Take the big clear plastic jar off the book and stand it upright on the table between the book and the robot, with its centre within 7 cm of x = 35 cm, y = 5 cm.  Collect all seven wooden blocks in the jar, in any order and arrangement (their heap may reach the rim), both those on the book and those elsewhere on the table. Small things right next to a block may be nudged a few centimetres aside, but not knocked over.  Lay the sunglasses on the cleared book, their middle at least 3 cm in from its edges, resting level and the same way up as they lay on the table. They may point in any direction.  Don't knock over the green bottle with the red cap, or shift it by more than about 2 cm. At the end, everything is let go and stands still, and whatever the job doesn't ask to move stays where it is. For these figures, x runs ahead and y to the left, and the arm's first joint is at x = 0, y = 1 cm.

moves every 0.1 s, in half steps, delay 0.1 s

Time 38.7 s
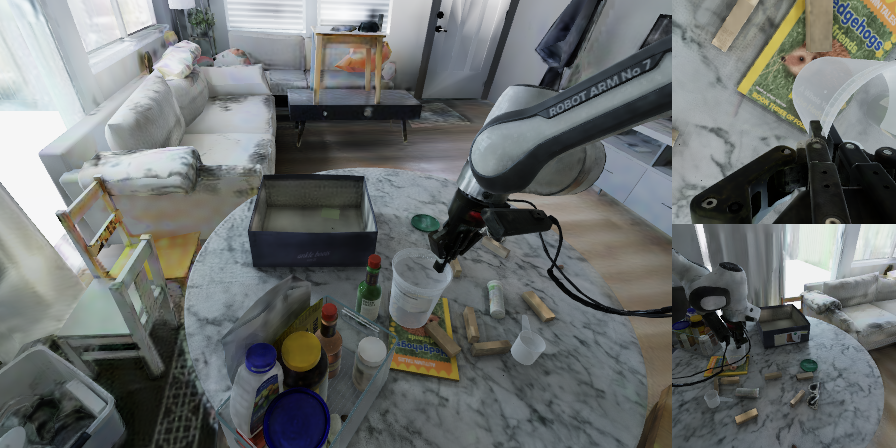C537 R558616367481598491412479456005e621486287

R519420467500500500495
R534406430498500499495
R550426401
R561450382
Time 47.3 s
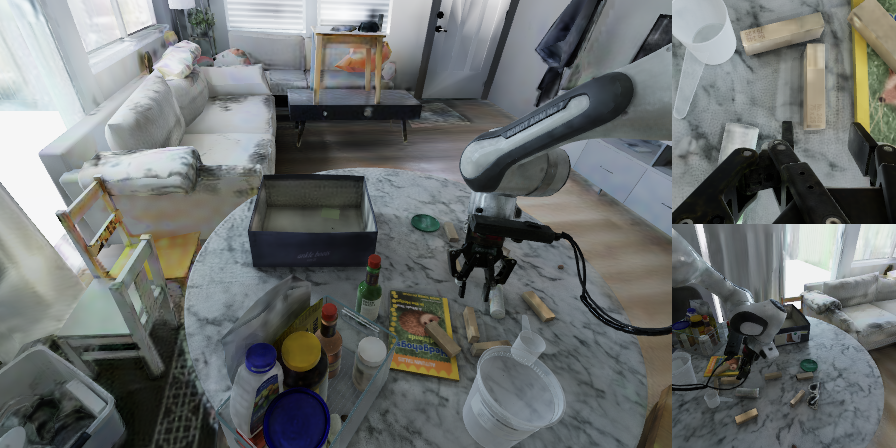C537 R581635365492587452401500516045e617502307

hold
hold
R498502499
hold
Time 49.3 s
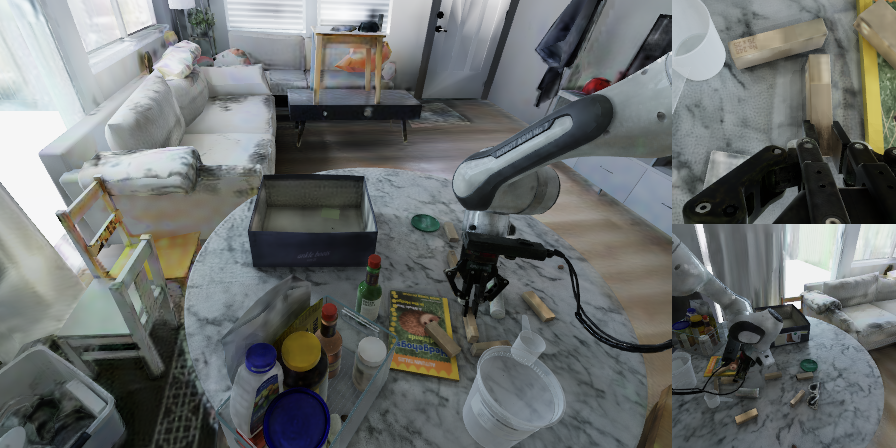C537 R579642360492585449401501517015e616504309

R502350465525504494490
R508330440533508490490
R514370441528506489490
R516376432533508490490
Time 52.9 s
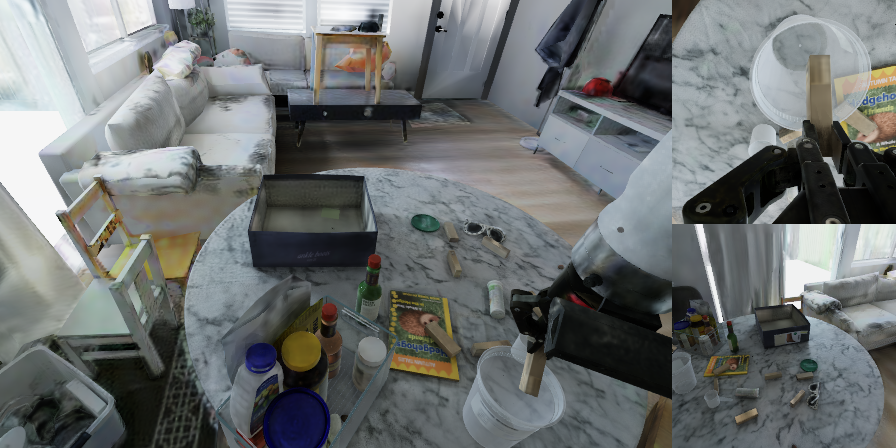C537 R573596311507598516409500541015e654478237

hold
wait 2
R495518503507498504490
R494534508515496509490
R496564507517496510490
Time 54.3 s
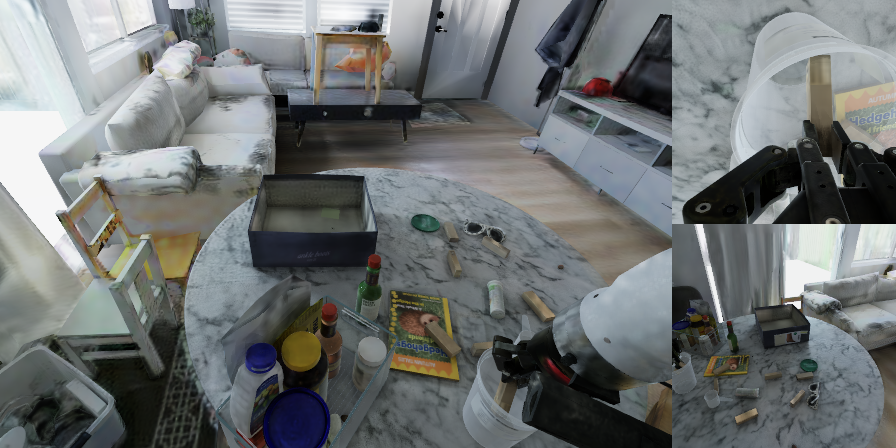C537 R573619312500596528408489537015e639476246

R491522504496502501508
R489508507498502500508
R489502507
R491468506
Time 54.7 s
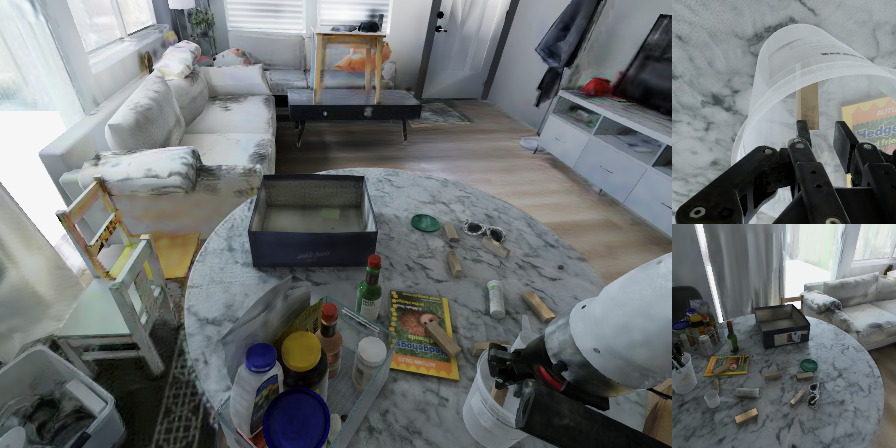C537 R573623312500596526408489537023e636476250

R493436506
R501396512498500499500
R511366518497496497500
R531392535491490496532
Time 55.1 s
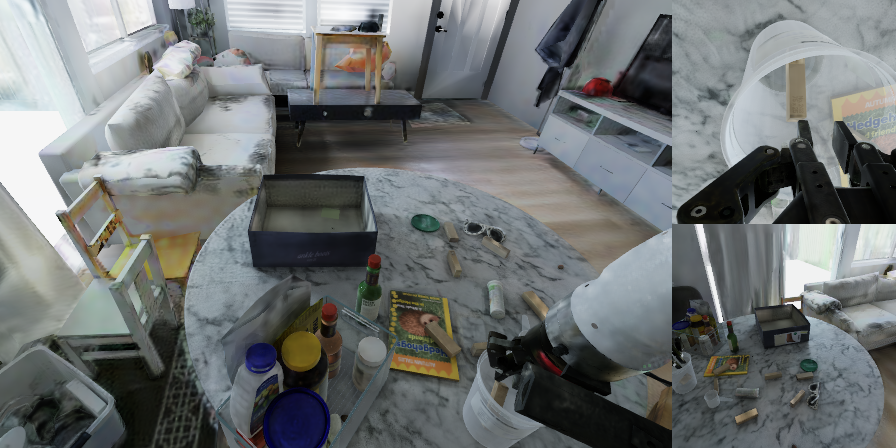C537 R571616313499597525408489538023e640476247

R548434552483484496532
R561476563474480496530
R564510567470480495521
R558526568466480496513
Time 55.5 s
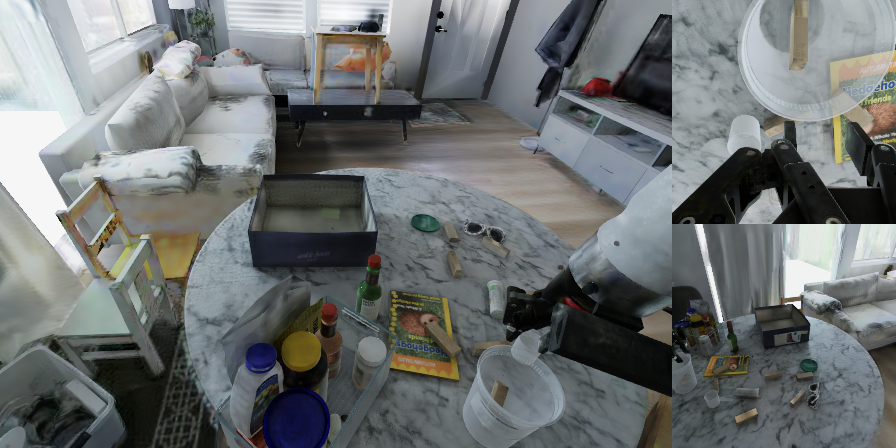C537 R579605323497598518406491532051e650477243

R550534568466480496500
R546538571466480496500
R545540573466478496500
R545540575466478494500
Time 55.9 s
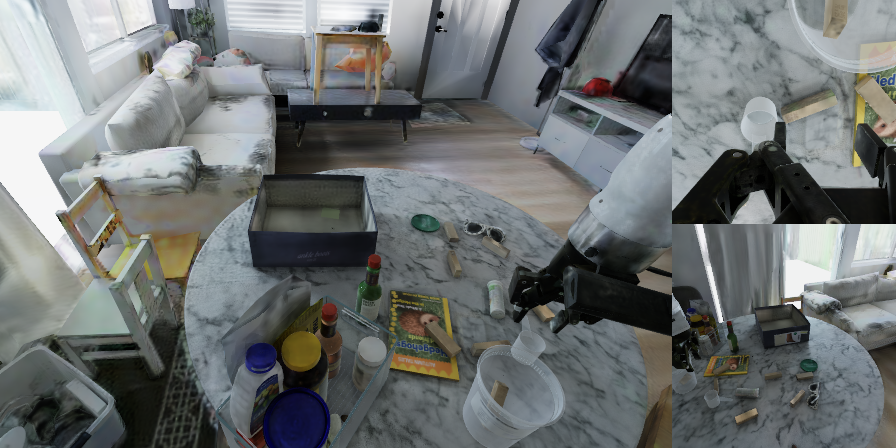C537 R587609332496600507403495525055e648476252

R546540577464478495500
R544540580464478497500
R545538582464480497500
R545540584467480498500
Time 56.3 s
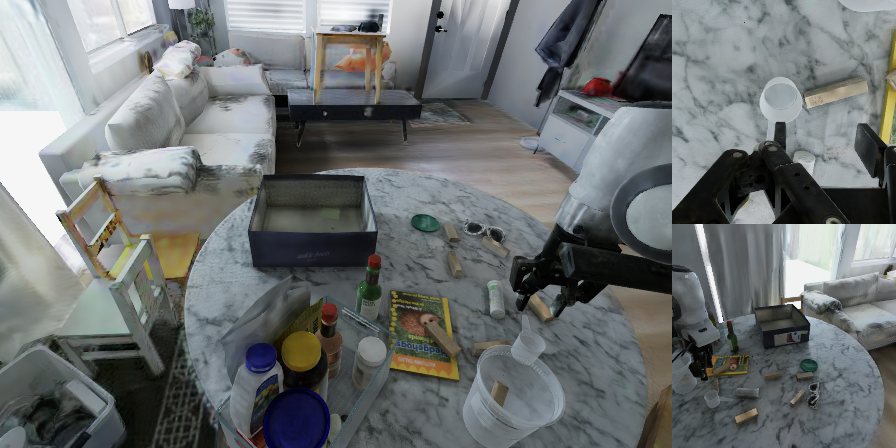C537 R595614342498600492401499516055e642476264

R545540584465480498500
R545540584465478498500
R545540584465478500500
R543540584465478500500
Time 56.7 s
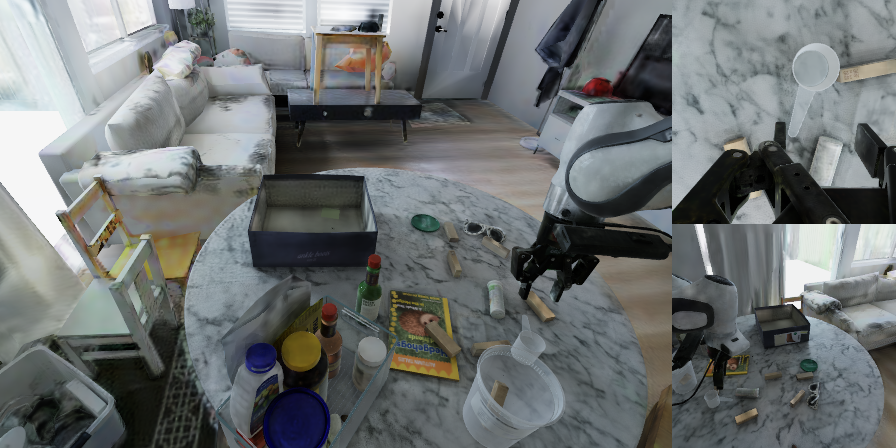C537 R604619353501598479400503506055e634480278

R541540585465480500500
R539542583464480503500
R539544583464480503500
R536542578464480505500
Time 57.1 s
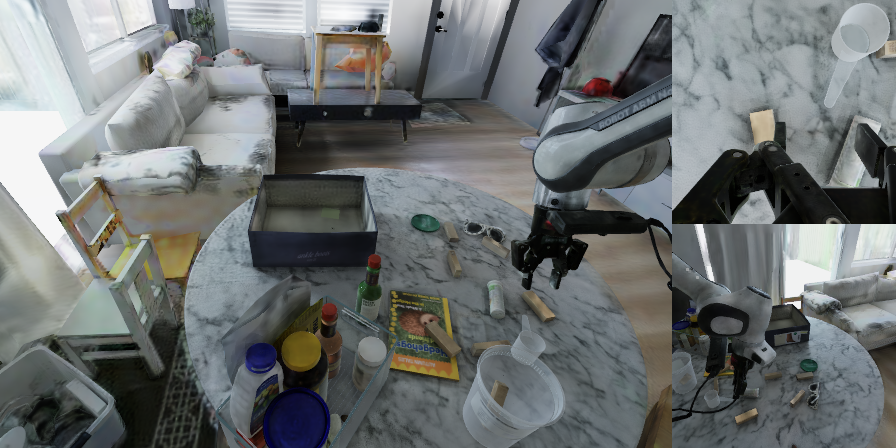C537 R613623364506594466400505496055e627488293

R522536563470486505500
R513536552474488504500
R506532542477488506500
R502530534477490506500
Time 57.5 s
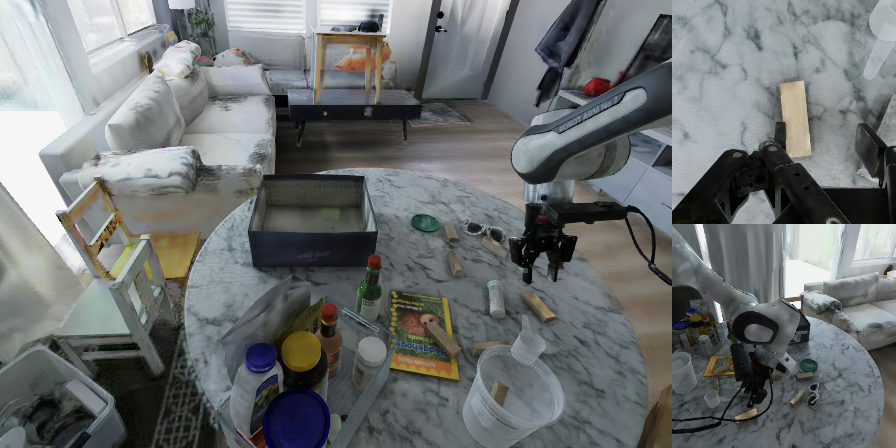C537 R619629373510589456401505488055e624497306

R501526529479490505500
R500522525481492507500
R497518521483494506500
R497516519485494506500
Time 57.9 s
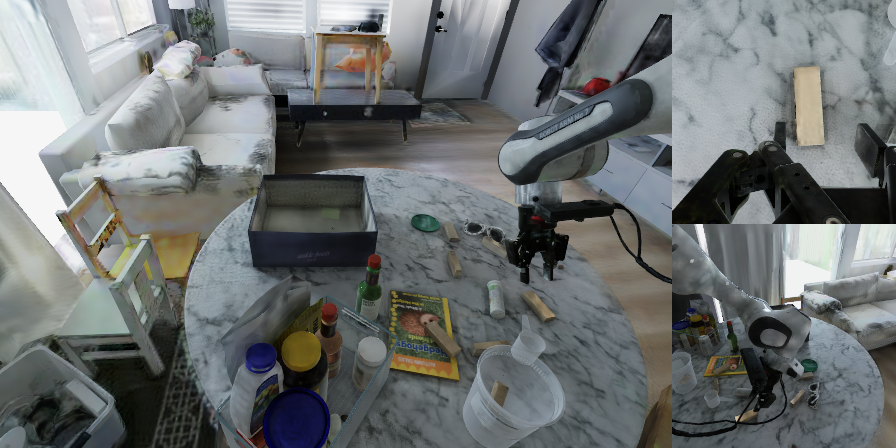C537 R621633377513586451402505483055e622504312

R496514517485494508500
R496512516485494508500
R497512513485496508500
R496508509487498507500
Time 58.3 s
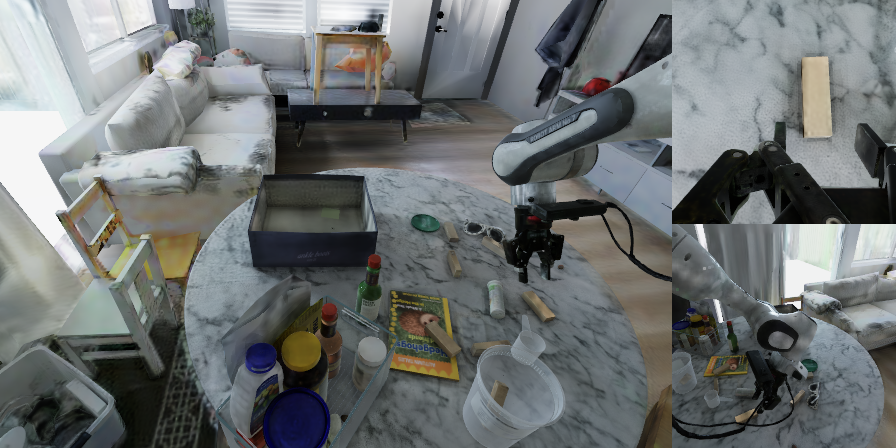C537 R622635379514584448402504480055e621509316

R493504506489498507500
R490502502491498506500
R488498501491498506500
R487498499491498506500
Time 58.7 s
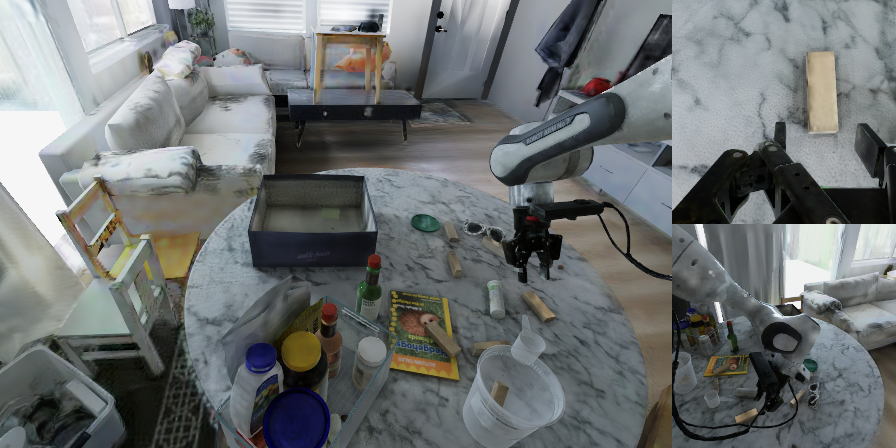C537 R623636380514583446402503480055e621511317

R489498499493500506500
R492500500495500505500
R496500501
hold
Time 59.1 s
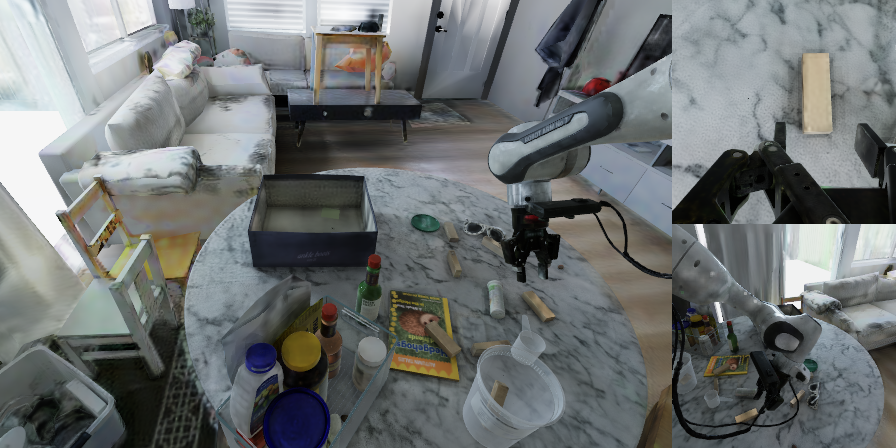C537 R622635380513582445402501479055e622512318

hold
R496500499
R496500499
hold
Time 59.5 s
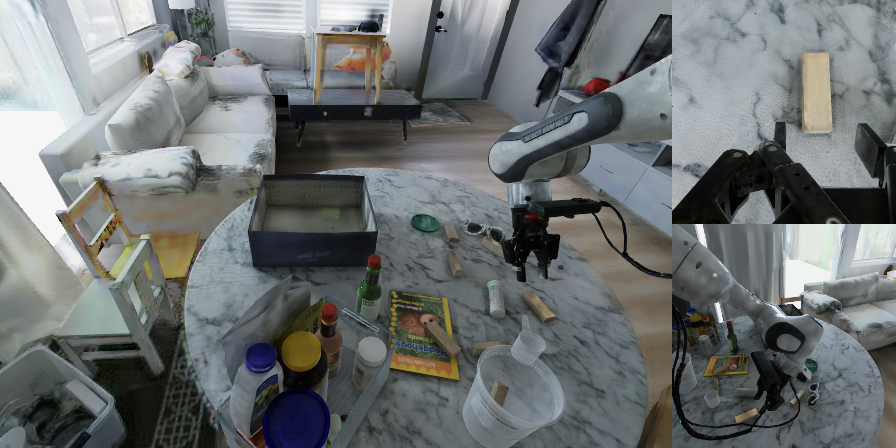C537 R622635380512582444402500479055e622512319

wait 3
R501512489
R502524483
R502532477500498500500
R502534477
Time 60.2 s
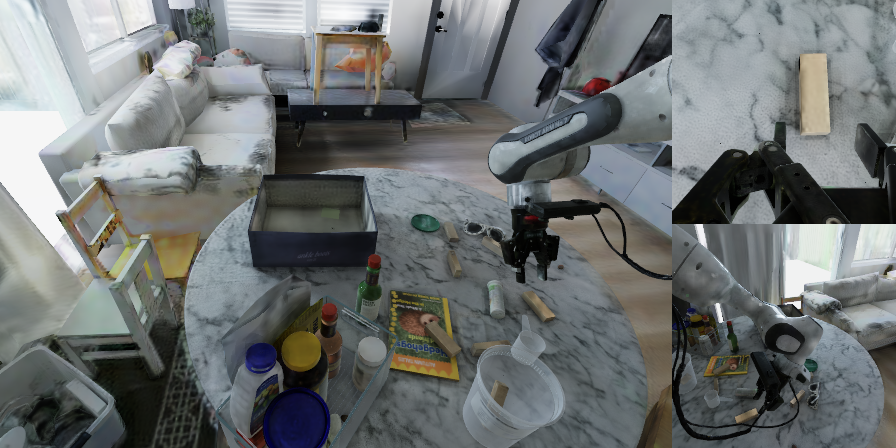C537 R621636379512581443402500479055e622513319

R503534481
R502530485
R503526487
R501524487506498501500
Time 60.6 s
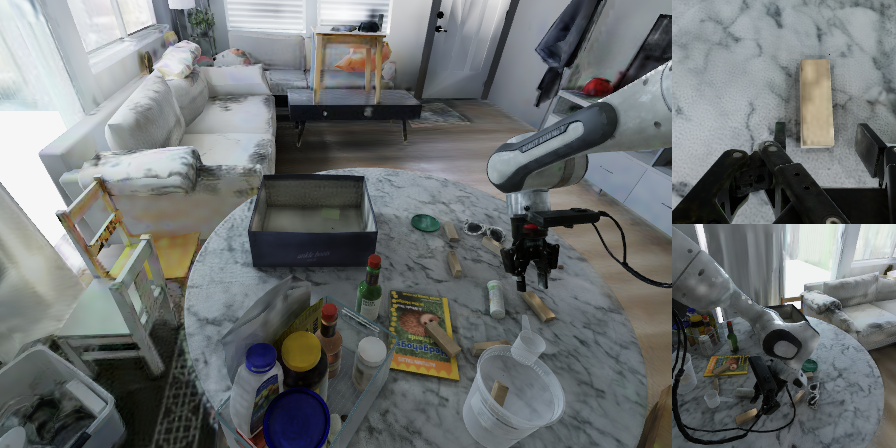C537 R622640376512580442402499479055e622513319

R501524487506496501500
R500522490506496501500
R500516492
R501512496
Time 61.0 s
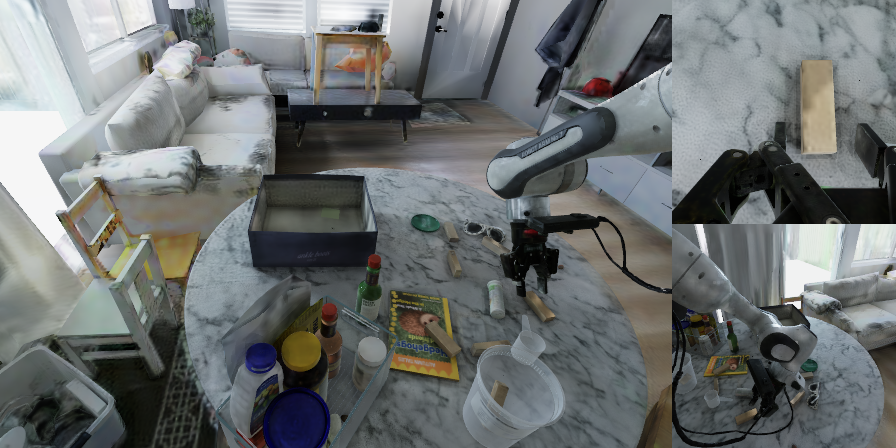C537 R622642375512581442402499478055e622513319

R501510498
R502508500
R502508500
R501506498
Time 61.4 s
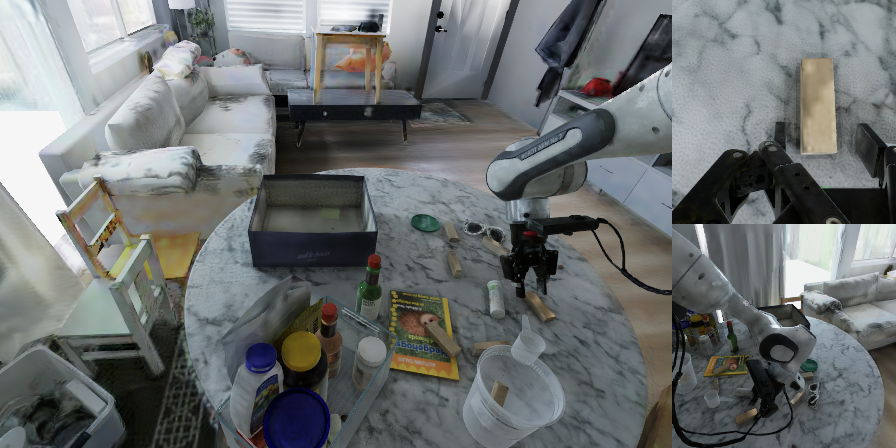C537 R622643375512581443402499478055e621513319

R501500496
R501496498
R501492498
R504490499
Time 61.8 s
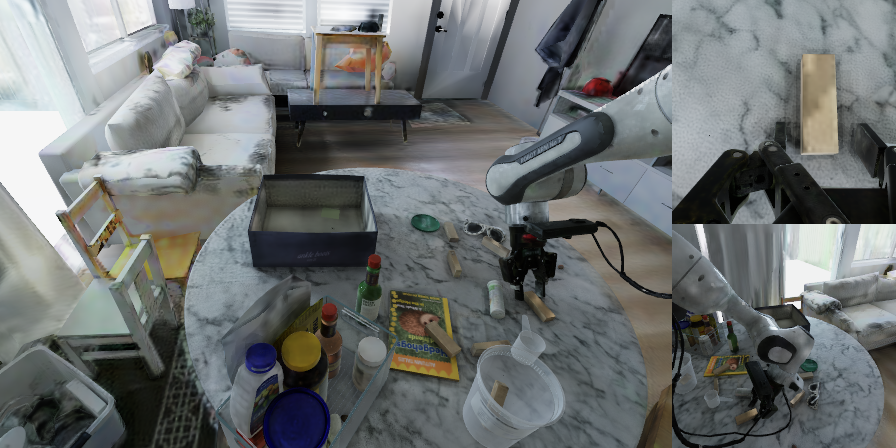C537 R622645375513582444403500477055e621513319

R504492499
R504496499
hold
hold
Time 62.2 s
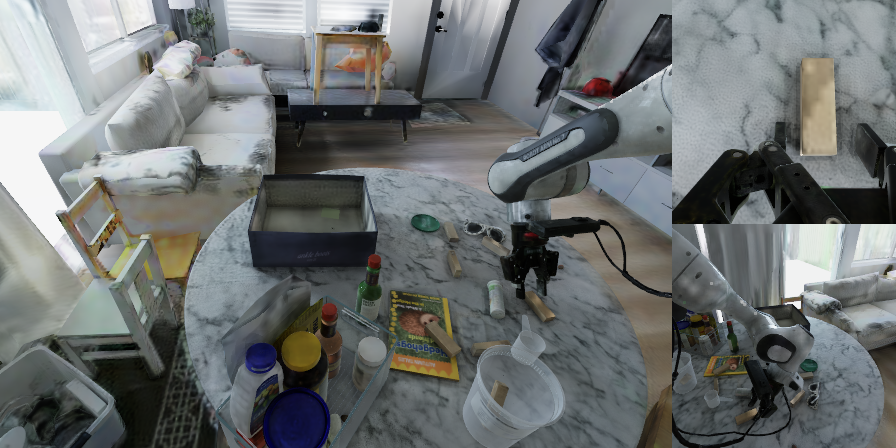C537 R622643374512582444403499478055e621512318

hold
R500500502500500498460
R501500504500500498460
R501500504500500498460
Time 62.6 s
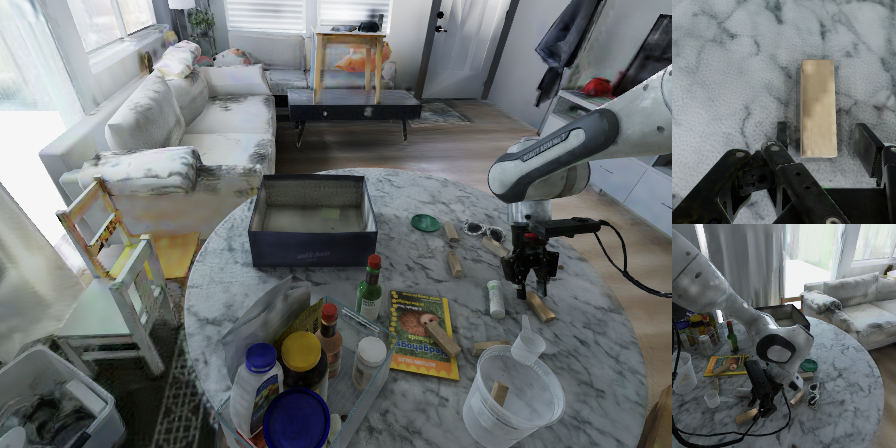C537 R622643374512582444403499477048e621512318

R500502502500500498460
R500502502500500498466
R502504501500500498475
R500466498500502500475
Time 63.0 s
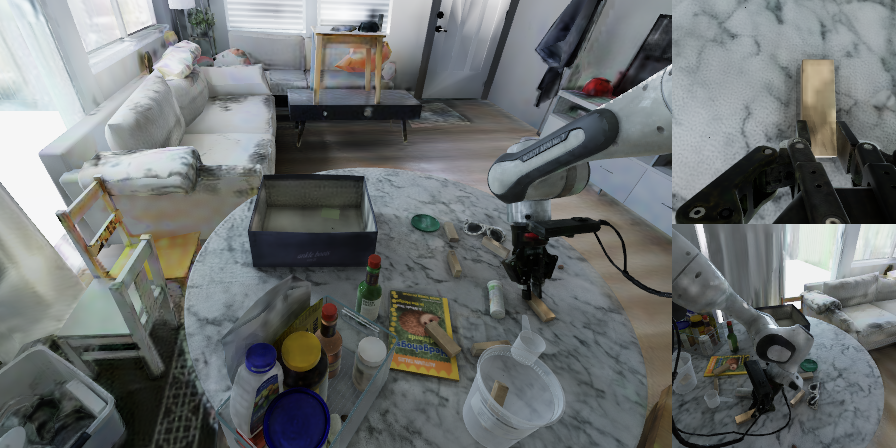C537 R622643374513582444403500477025e621512318

R495428495502502500475
R483388482510504500490
R471358460515508501490
R459344436521510503490
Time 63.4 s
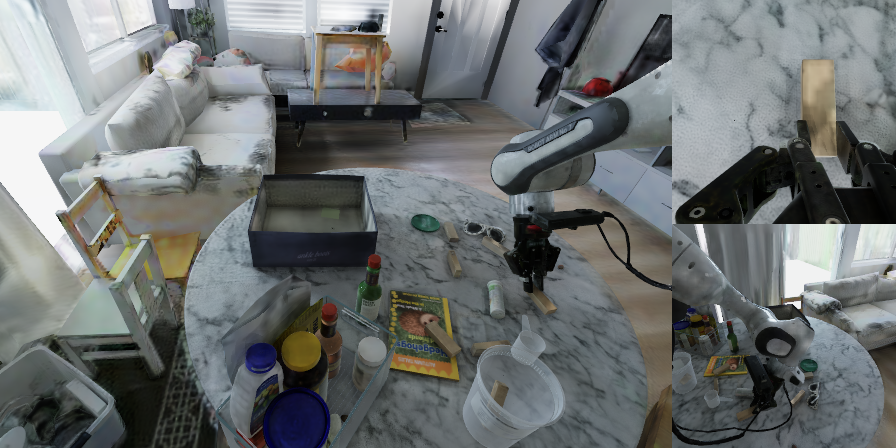C537 R621636376513584447403501477025e622507314

R453344417526512504490
R450354407530514503490
R449364401534514504490
R443380393536514505490
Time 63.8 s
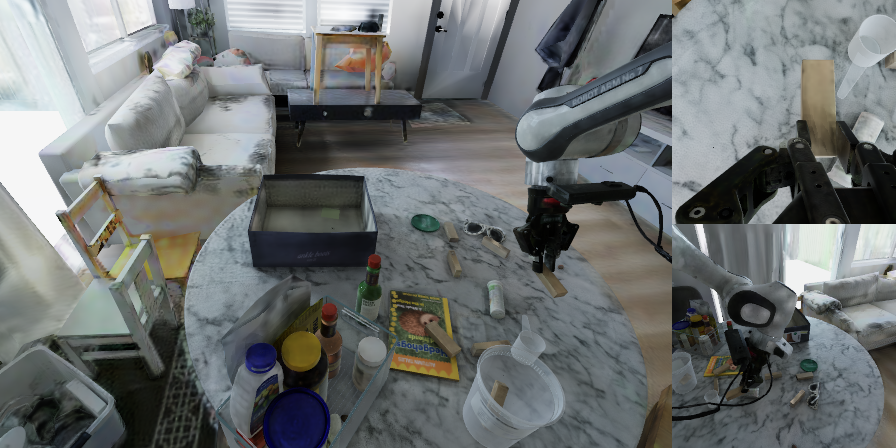C537 R614614369510590457402502482025e626491297

R437392386538514505490
R439416387536514505490
R443438393532512504490
R446454400530512505490
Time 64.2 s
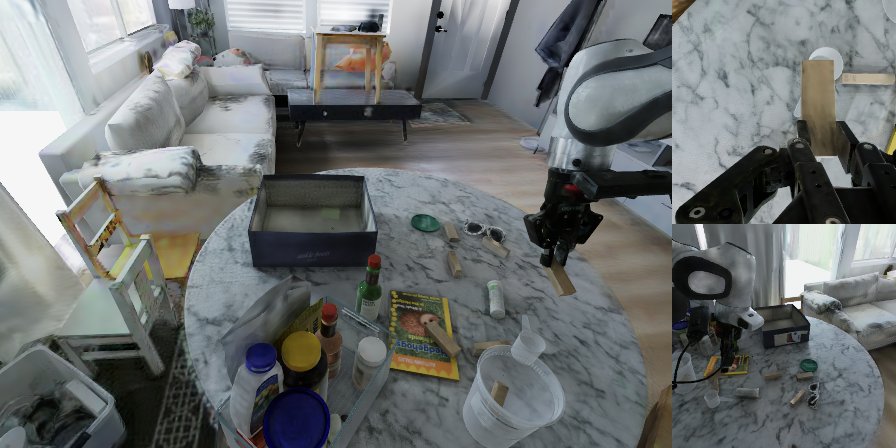C537 R604599356507596473401503487025e636479275

R448470408528512503490
R449478412526512504490
R448484414526510504490
R448488414526510504490
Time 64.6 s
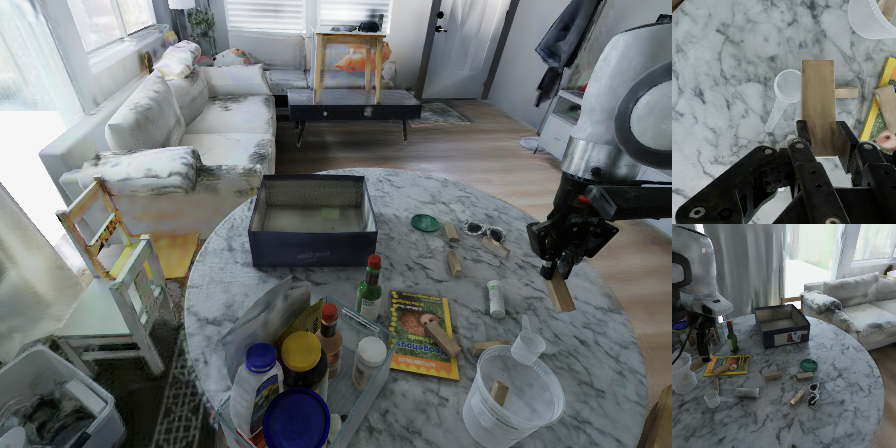C537 R595595343504599485400503492025e645476259

R448492414525510502490
R448494416525510502490
R449494418525510502490
R450496422526512504490
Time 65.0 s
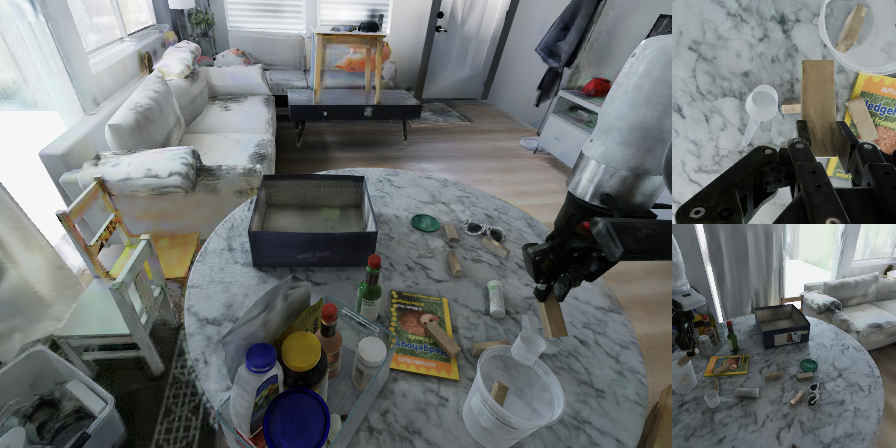C537 R585594331503600496400503495025e651476249

R453496427524510504490
R468496446517510504490
R475500457517508502490
R479502466515508502490
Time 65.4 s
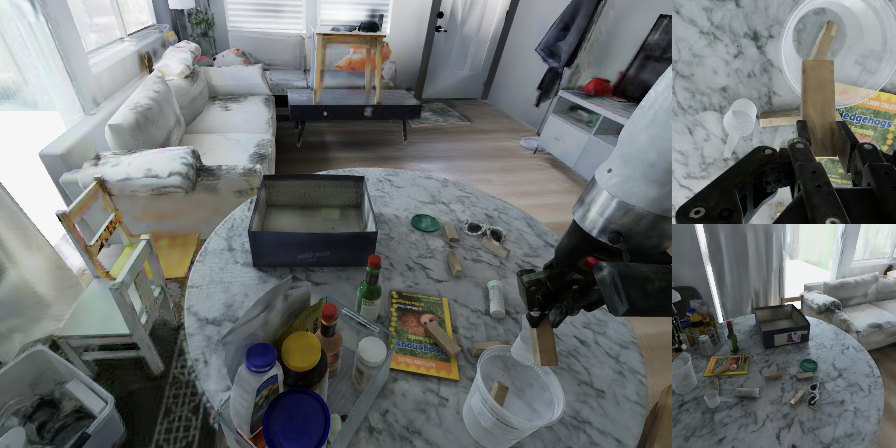C537 R578594320501600506400501498025e654477241

R480504470515508502490
R481504472513506501490
R484504475511506501490
R487502481509506502490
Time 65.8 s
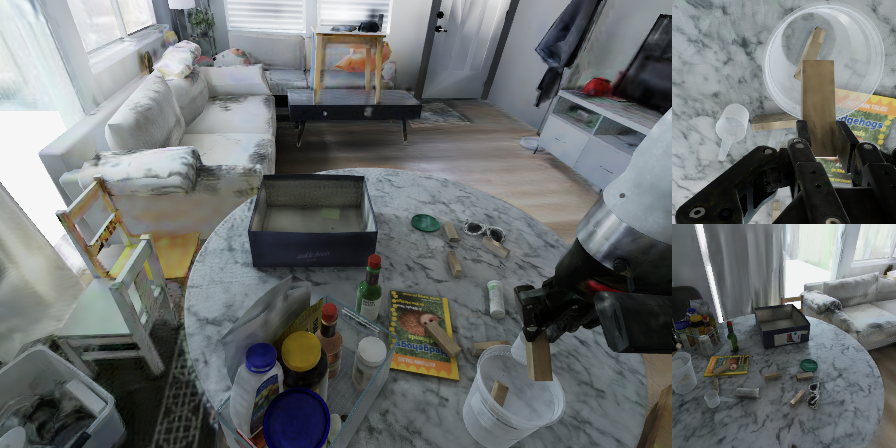C537 R574595315501599511400501500025e656478238

R488502484509506502490
R490500486509506502490
R490500486508504500490
R490500486508504500490
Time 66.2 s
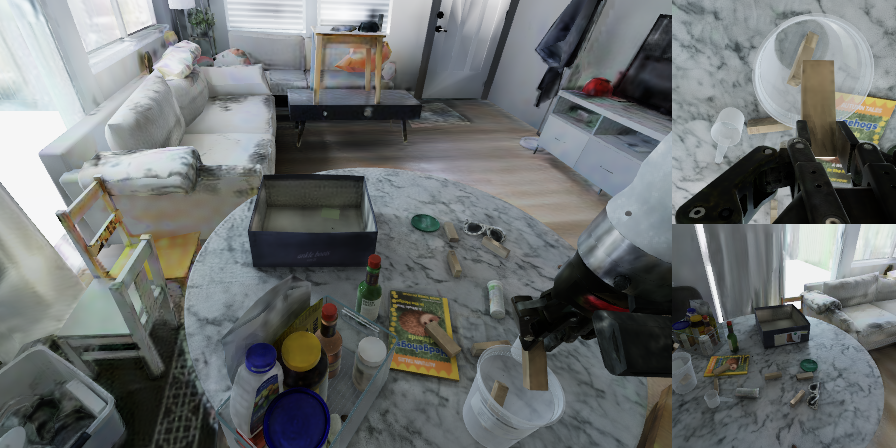C537 R572596313501599514400500502025e656478236

R494500491506504501490
R497498495
hold
hold
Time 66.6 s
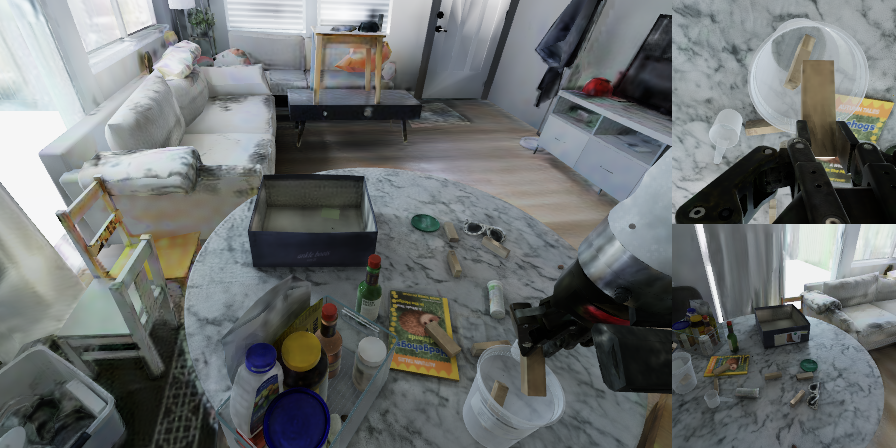C537 R571596311501599516400500502025e656479236

hold
hold
hold
hold
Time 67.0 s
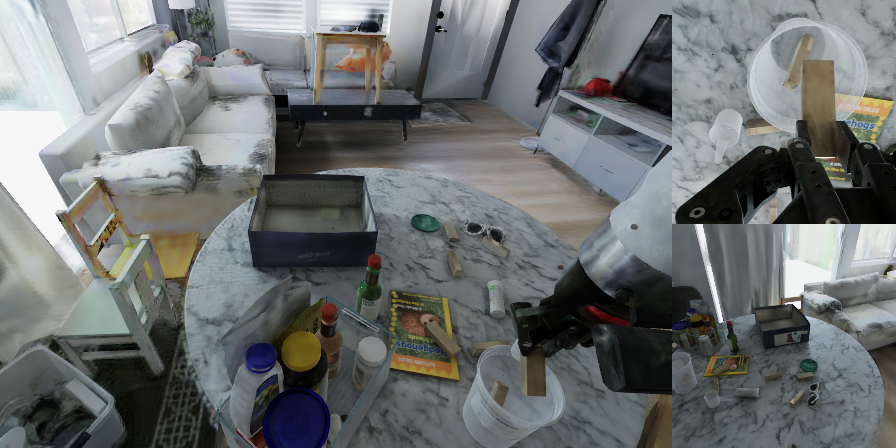C537 R571596311501599517400500503025e656479235

hold
hold
hold
hold
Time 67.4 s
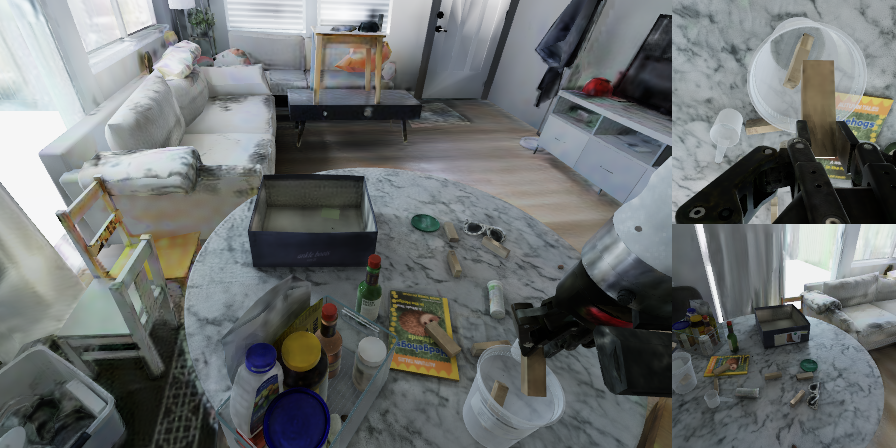C537 R571596311501598518400500504025e656479235

hold
R501532504
R500562502
R500574500
R498590499
R496596499
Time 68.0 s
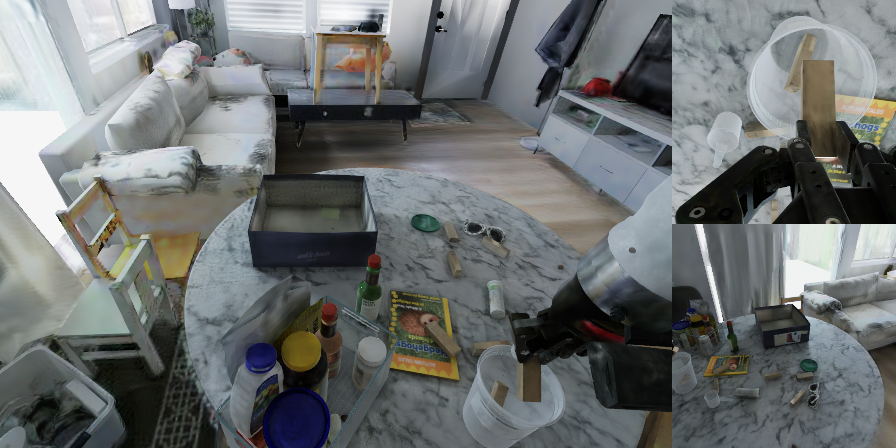C537 R572602311500598519400499503025e653478236

R494602501
R494608499
R492588500494500499490
R489568499494500499490
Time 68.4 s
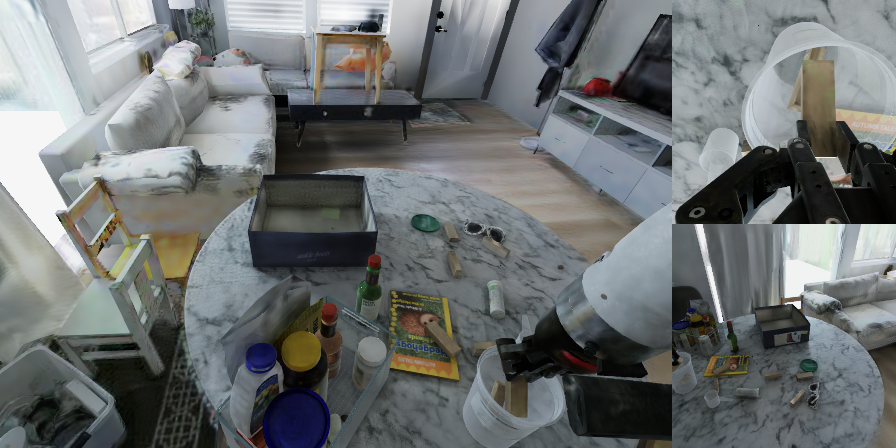C537 R573614311500598520400499503025e645476243

R489542499494502499514
R490526500496502499509
R488512503496502499509
R488506503
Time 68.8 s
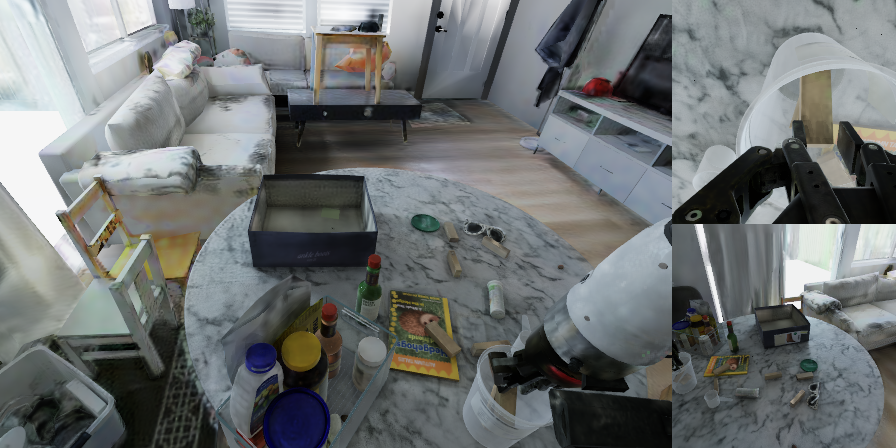C537 R573620311500598518400500503032e639476249

R488470503
R490434502
R497402519494500499512
R503376536491498498512
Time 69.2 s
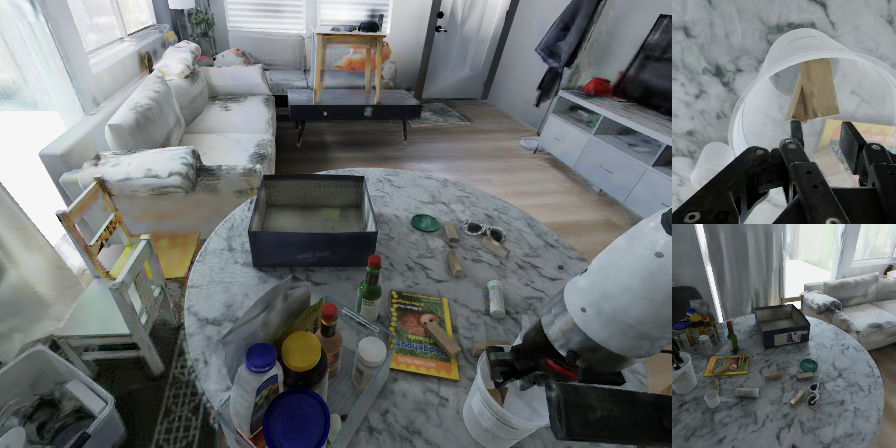C537 R571617312500598518400499505034e640476248

R510408557489496499510
R513450569485496499500
R514492575481496498500
R516520581477498498500
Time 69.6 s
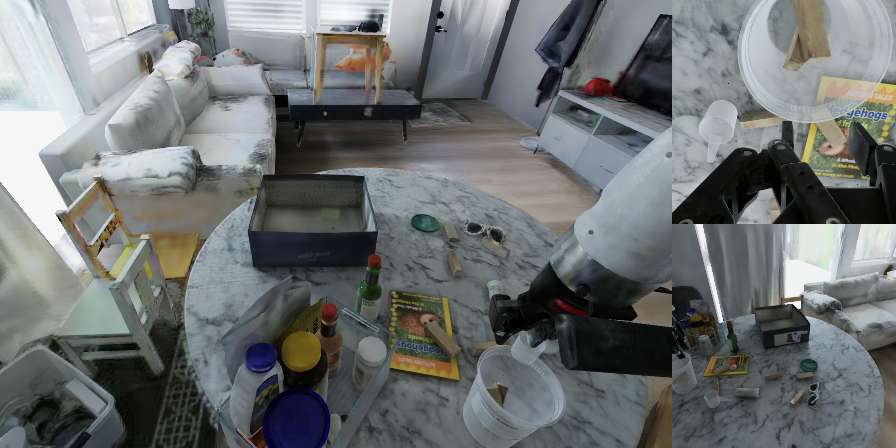C537 R572604321499599517400498504045e646476244

R511532586474498496500
R508538591474498496500
R504540592474496496500
R503540594475496498500
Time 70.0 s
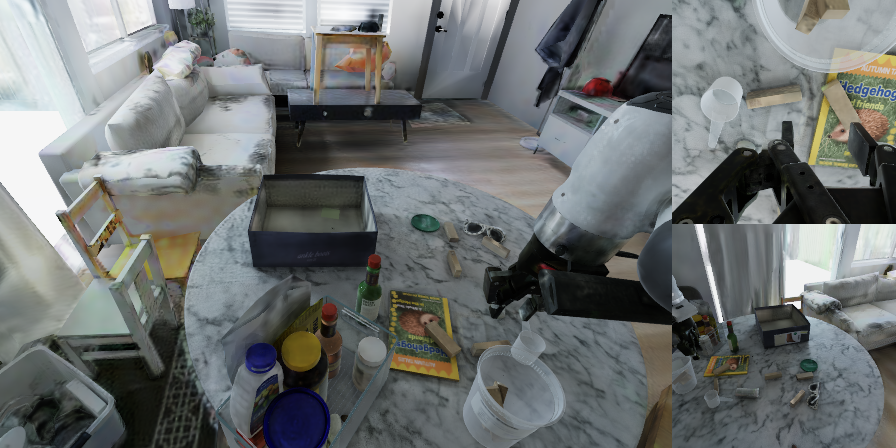C537 R576606334499599510400498505045e641476254

R502538592475496498500
R503538594475496498500
R501536595477496498500
R501536595477496498500
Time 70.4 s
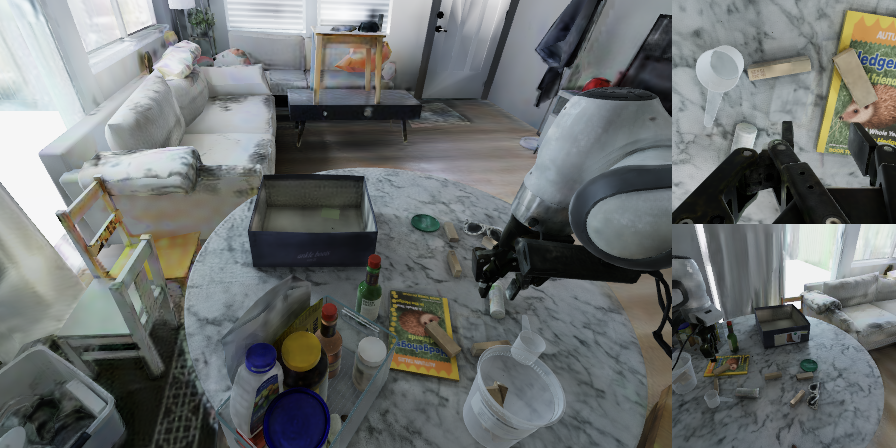C537 R578611348499600503400499504045e635477267

R501536595477498499500
R501538597475498500500
R501538597475496500500
R501538597475496500500
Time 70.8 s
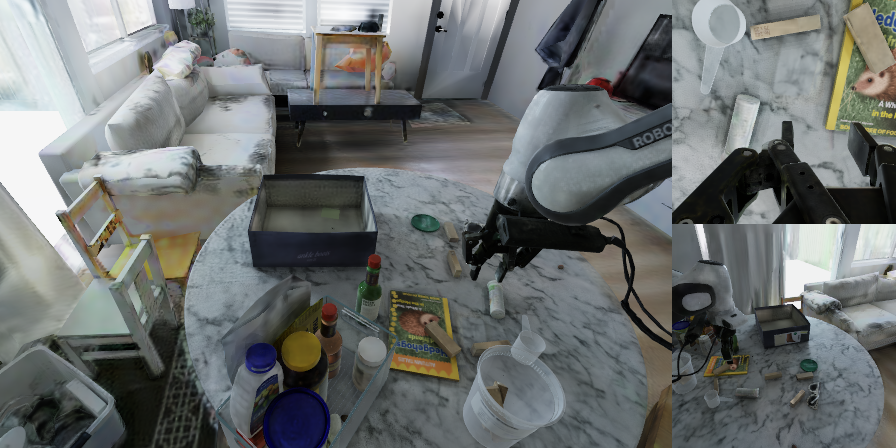C537 R579614362500600496400500505045e629482280

R499538597476496502500
R499536597476496502500
R497536597478496501500
R498536599478496501500
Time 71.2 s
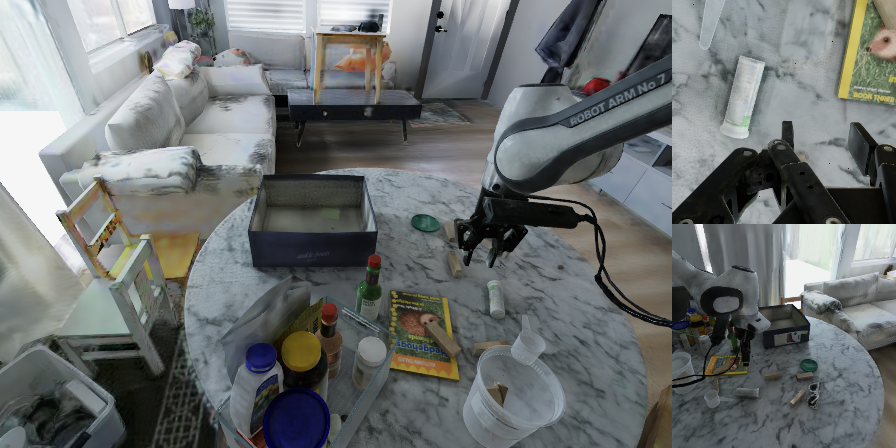C537 R582619376500599488400500505045e625488293

R495536598478496501500
R495540598476496504500
R495542598476496504500
R496540594478496503500
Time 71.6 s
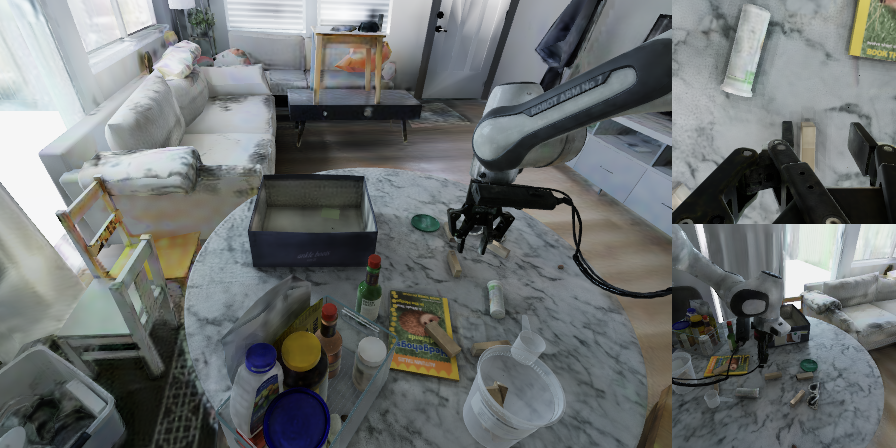C537 R584622390500598481400501505045e622498305

R493534572480496503500
R488534559483496504500
R485534547484496504500
R485532539484496504500
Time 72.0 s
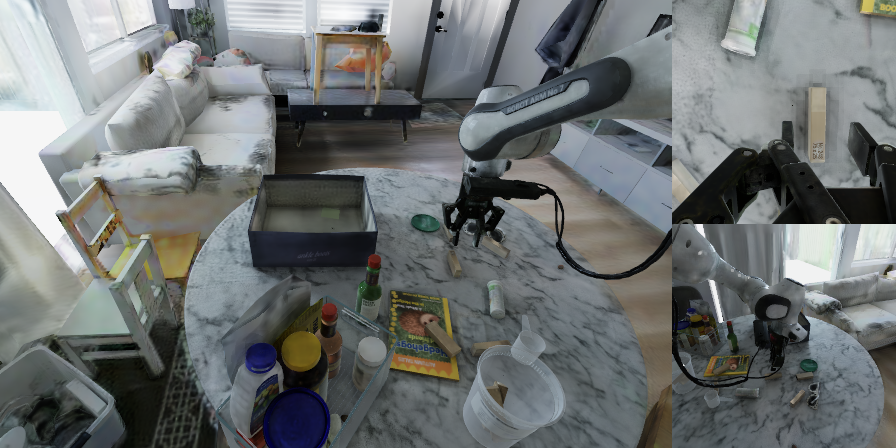C537 R585627400500597475400501505045e621509315

R487528532484496504500
R488524528486496503500
R487520524489496505500
R486518520489496505500
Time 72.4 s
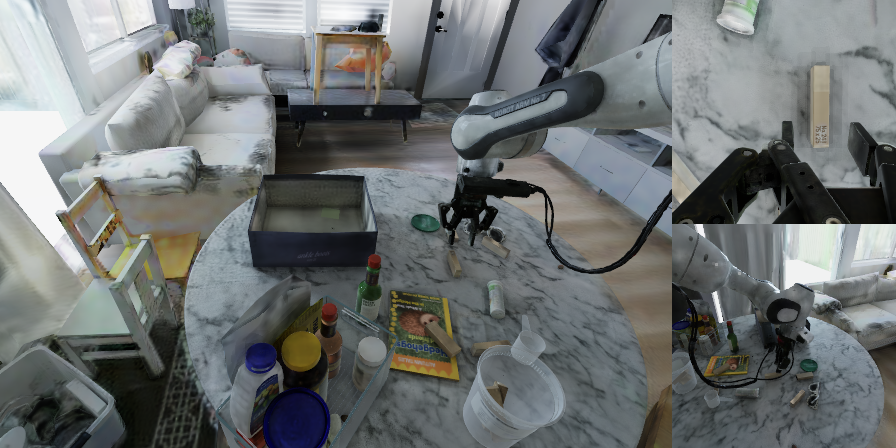C537 R586631406500596471400502505045e620516321

R487516515489494505500
R487514514489494505500
R486514512489496505500
R485512506491496504500
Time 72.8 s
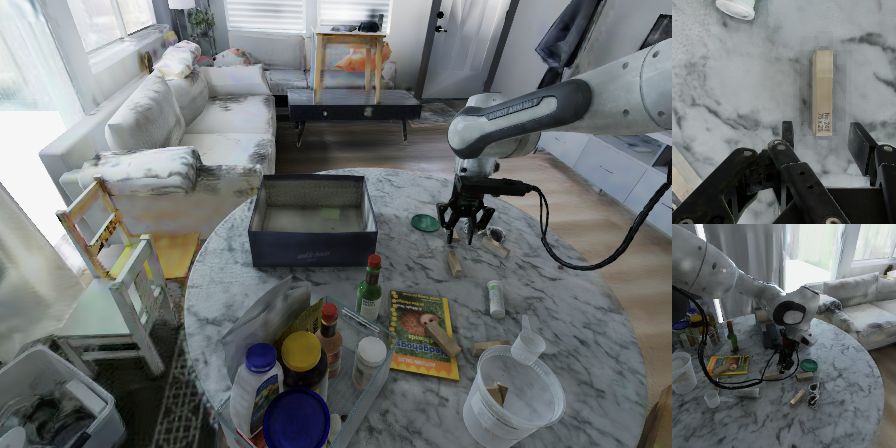C537 R586633408500595469400502505045e620521323

R486508501493496504500
R485506498493496504500
R486502493493496504500
R486500493493496504500
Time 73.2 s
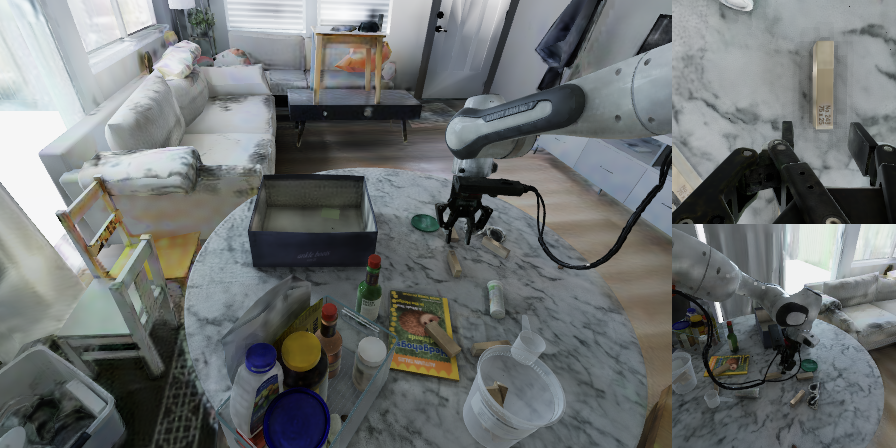C537 R586634410500595469400502505045e620524325

R485500491493496504500
R488502495495496503500
R493504498
R496504499
